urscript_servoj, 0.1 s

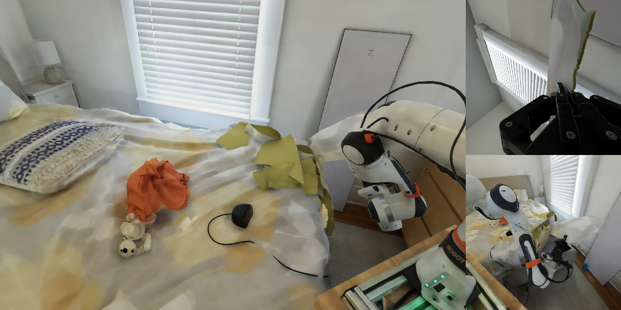R joints 9 90 -27 -112 -143 51 107, 538 -269 130, 83 -15 53, 42 -46 -78, 6. Camera -68 646 712, 75 -35 -56, -40 -91 4
servoj([0.1537, 1.5635, -0.4734, -1.9501, -2.4966, 0.8960, 1.8726])
rq_move(238)

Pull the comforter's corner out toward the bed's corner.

servoj([0.1682, 1.5822, -0.4962, -1.9592, -2.4807, 0.8390, 1.7871])
rq_move(255)
